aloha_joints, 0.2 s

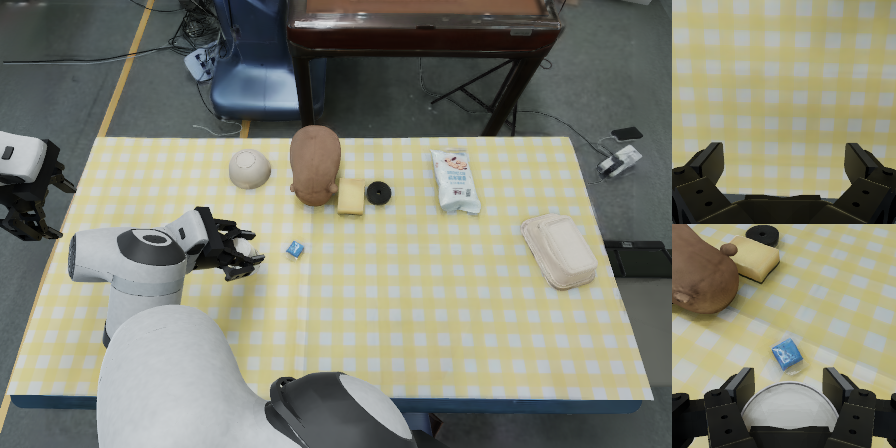R joints 66 39 -19 -94 -29 109 84, 497 115 132, 28 -64 -72, -91 -41 1, 50. L joints -26 6 47 -118 -6 121 70, 528 439 271, 0 -1 -100, -100 1 0, 85. Camera 228 -60 867, 40 -1 -92, -3 -100 0
[-0.448, 0.099, 0.819, -2.058, -0.097, 2.119, 1.214, 1.00, 1.149, 0.678, -0.333, -1.647, -0.508, 1.896, 1.472, 0.59]

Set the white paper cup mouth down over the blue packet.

[-0.458, 0.089, 0.821, -2.067, -0.079, 2.125, 1.198, 1.00, 1.161, 0.695, -0.337, -1.630, -0.516, 1.879, 1.483, 0.59]
